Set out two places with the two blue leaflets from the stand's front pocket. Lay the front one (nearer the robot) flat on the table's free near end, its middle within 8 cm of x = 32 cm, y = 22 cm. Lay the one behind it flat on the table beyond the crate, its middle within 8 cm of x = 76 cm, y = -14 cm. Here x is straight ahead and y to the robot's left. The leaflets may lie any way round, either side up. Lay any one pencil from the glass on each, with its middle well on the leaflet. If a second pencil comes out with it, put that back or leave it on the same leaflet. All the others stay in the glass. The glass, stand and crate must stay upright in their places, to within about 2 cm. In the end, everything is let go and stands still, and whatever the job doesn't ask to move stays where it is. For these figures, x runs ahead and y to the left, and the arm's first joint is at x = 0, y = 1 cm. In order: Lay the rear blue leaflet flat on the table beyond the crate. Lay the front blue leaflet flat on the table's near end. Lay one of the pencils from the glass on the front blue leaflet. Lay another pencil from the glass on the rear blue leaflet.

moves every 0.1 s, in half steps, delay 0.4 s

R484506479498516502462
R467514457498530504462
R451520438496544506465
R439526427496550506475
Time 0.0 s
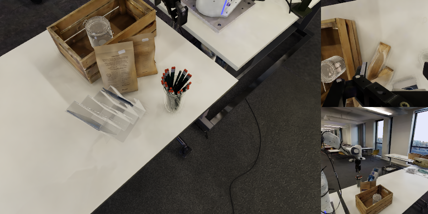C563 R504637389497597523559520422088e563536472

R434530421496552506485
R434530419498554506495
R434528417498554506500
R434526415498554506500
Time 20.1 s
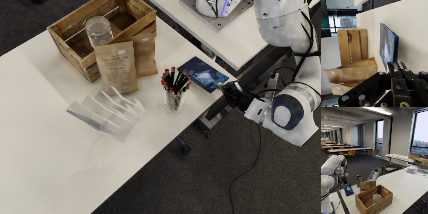C563 R552698371436530571520595477002e561594398

R510472499
R516480495500500496500
R519488493
R519490489500502494500
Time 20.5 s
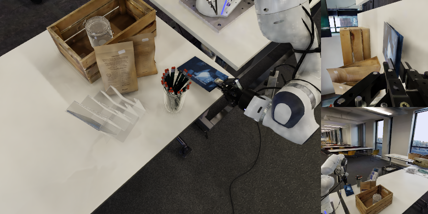C563 R551694371436530570520595477014e561591399

R517490489
R517492487498502494500
R519494485499502492500
R523496486497502492500
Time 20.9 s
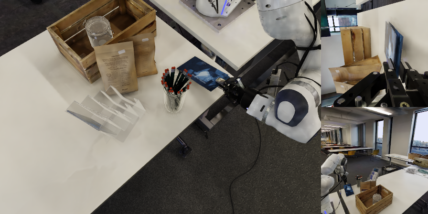C563 R553693370435532569520595476014e561590399

R519496487499502492500
R517498491499502492500
R512498495500502494500
R512498495500502494500
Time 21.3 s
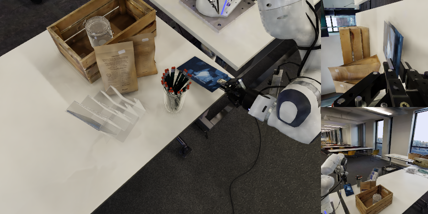C563 R553692369436533569521594475014e561590399

R510498497500502494500
R510498497500502494500
R508498497
R506498496
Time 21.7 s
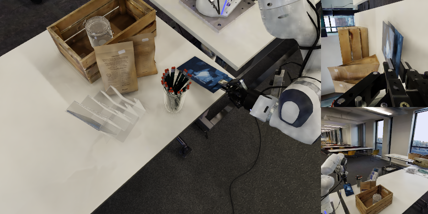C563 R554692368436534569522594474014e561590399

R502498498
hold
hold
hold
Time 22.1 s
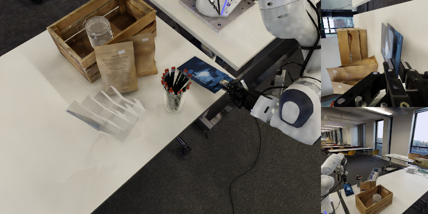C563 R556692368438536570524593474014e561590400

hold
hold
hold
hold
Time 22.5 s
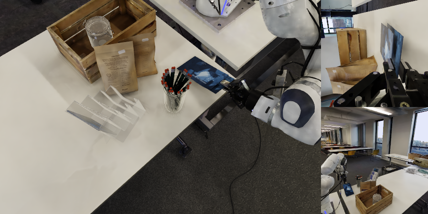C563 R556692368438536570524593474014e561590400

hold
R502506500500500500486
R502510498500500500486
R522498478492500493489
R539484457485500487500
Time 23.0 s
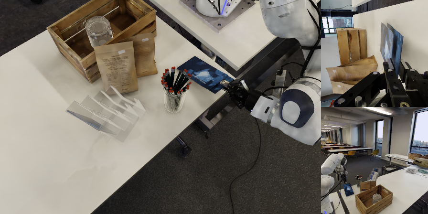C563 R556692368438536570524593474014e562590400

R539482459485500487500
R548470450481500482500
R553466444479500480500
R546470449479500480499
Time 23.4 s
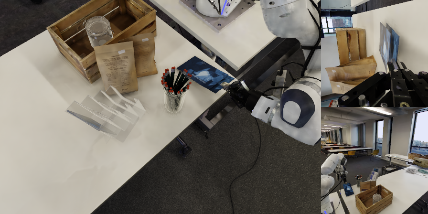C563 R557692366438539569526592471001e562589400

R548466446478500478499
R551464444478502476499
R548464446478502476499
R553452438474502472499
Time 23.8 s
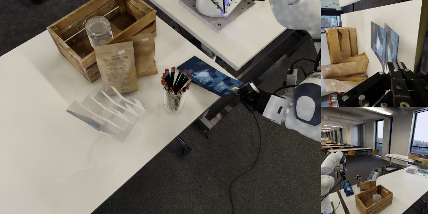C563 R565688358442551563534586462001e563585402

R557440432468502467499
R544408449470504470499
R524378470474504474499
R494358500481502480499
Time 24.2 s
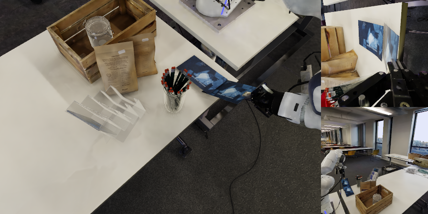C563 R573682349448565555544576452001e563579405

R472352522487500485499
R468398528493500491499
R474446528
R482488523
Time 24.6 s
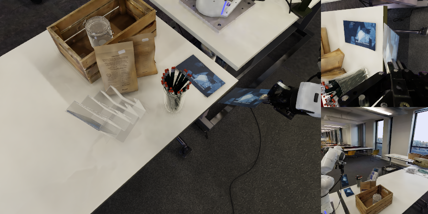C563 R580666341459579545553561441001e561570411

R491514517
R495518512
R493514508
R494506502
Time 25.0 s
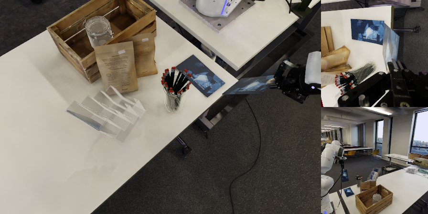C563 R577651343462583541556556439001e558560418

R496502498
hold
R502500496
R502502496
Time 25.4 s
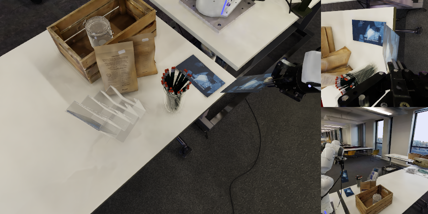C563 R576654344462582542556557440001e558559419

R502502496
hold
hold
hold
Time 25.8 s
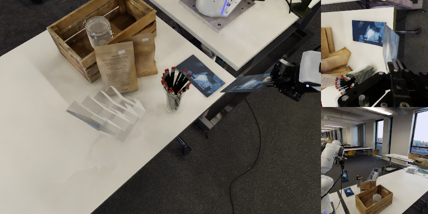C563 R576653344463582543556557440001e557559419

hold
hold
hold
R502498496
R502498498
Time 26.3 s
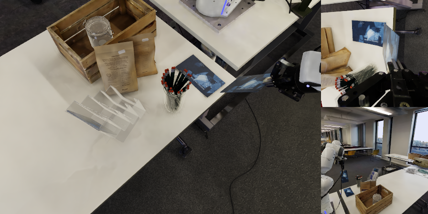C563 R576654344462582543556557440001e557559419

hold
hold
hold
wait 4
R466472523500500498499
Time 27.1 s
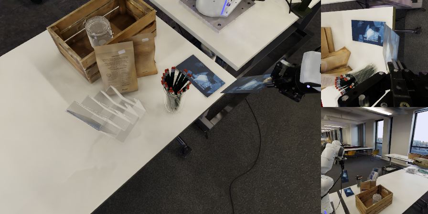C563 R576654344462582542556557439001e557559420

R434446549502500496499
R404420573
R388400596505496492499
R417420588502496494499
R418422596502494494499
R418426602502494494499
R405422607505494492499
R393416610503494490499
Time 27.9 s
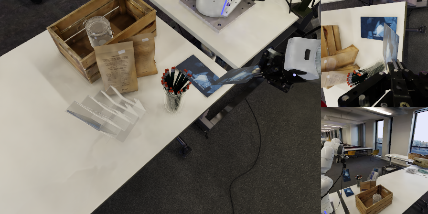C563 R562643349464583543556556439000e554552428

R396424600503494492499
R405436589501494492499
R418448580501494492499
R443468564501496492499
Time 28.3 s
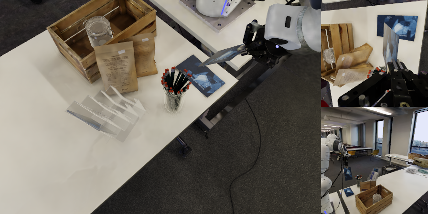C563 R552633358465582544557556440000e554544440

R442474554500496494499
R436476549500494494499
R424474546500494494499
R435478541498494494499
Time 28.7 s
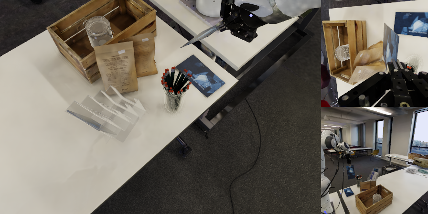C563 R536622368466583544558556441000e557539454

R427480536498494496499
R421480532498492496499
R411478531498490498499
R426484528498490498499
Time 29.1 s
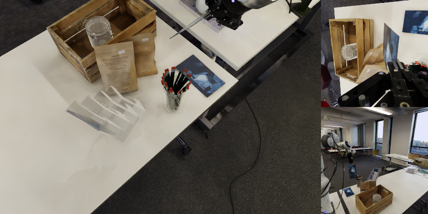C563 R527617373467583545559555442000e558538458

R422486524498492498499
R418488522498490500499
R406486519498490500499
R425488516498492500499
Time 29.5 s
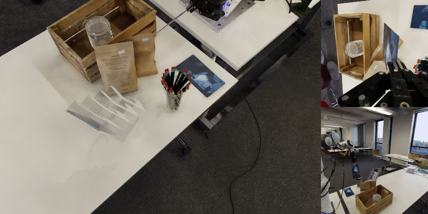C563 R515614375468584544561554442000e558537460

R423490512498492498499
R417490504498490498499
R408490499498490500499
R422494498498492498499
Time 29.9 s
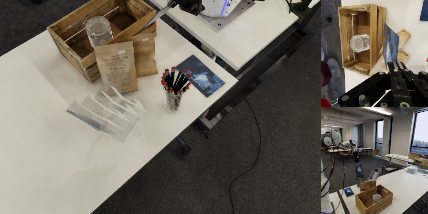C563 R503613376467584543561554442000e556537461

R418500492498492498499
R415504487498490498499
R403504482498490498499
R421504486500492498499
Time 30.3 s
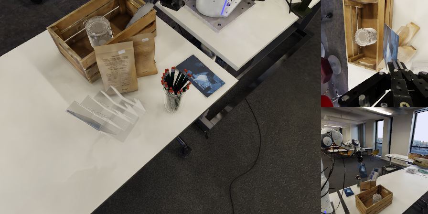C563 R492611377465584541561554442000e554537461

R417506484500492498499
R413506481500492498499
R403508478498490498499
R421508484498492498499
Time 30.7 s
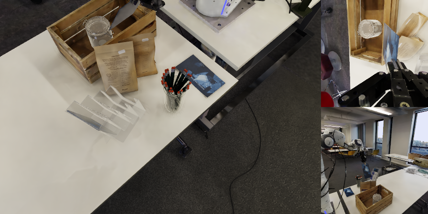C563 R480611375464585539562553442000e551538458

R417510485498492498499
R413512483500492498499
R403512482498490498499
R419512486500492498499
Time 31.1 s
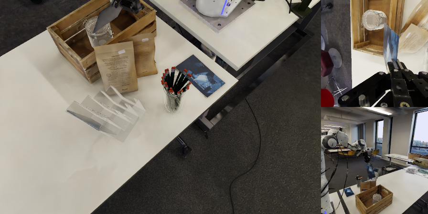C563 R469612373463585538563553443000e546540454

R417516487498492498499
R413518487498492498499
R405520487498490498499
R419516490500490498499
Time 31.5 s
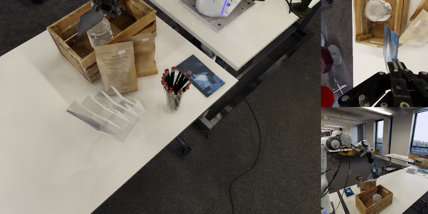C563 R457614371462585537563553443000e540542451

R416522491500492498499
R414526491500492498499
R406530493498492498499
R420526494498492498499
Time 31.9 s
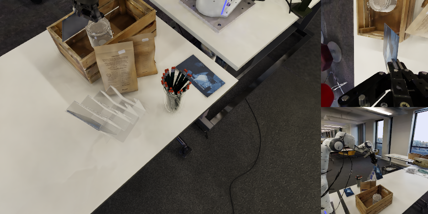C563 R445616370461585535564552443000e535545447

R418532498498492498499
R416536499500492498499
R410540501500490498499
R426534500500492498499
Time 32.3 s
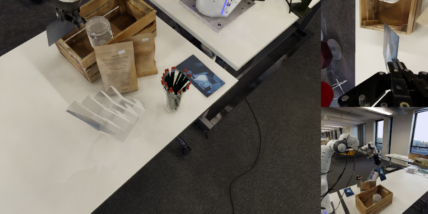C563 R434621369461585534564552444000e529548444

R425540504498492498499
R423544506498492498499
R417550510500492498499
R431542509500492496499
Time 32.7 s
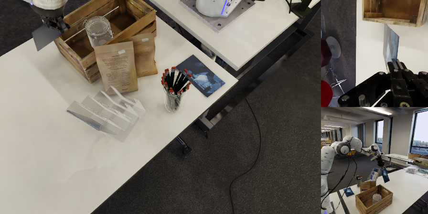C563 R424626369460586533565552444000e523552441

R431548511500492496499
R431554513500492496499
R427560516500492498499
R439550515500494498499
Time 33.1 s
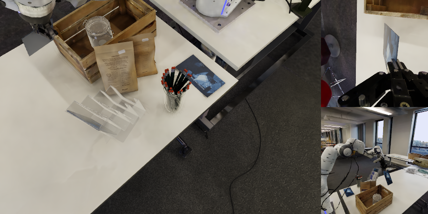C563 R415632370460586532565551444000e518556440

R436552517498494498499
R434554517498494498499
R428560518498492498499
R441548515500492498499
